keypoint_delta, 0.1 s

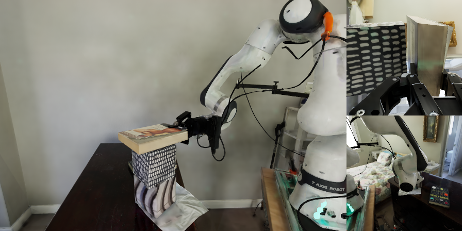R 3 236 622, -77 -4 -64, 1 -100 5, 32. Camera 522, 1 27 96, 100 -5 0

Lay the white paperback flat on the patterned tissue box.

R498504501503473499502535495
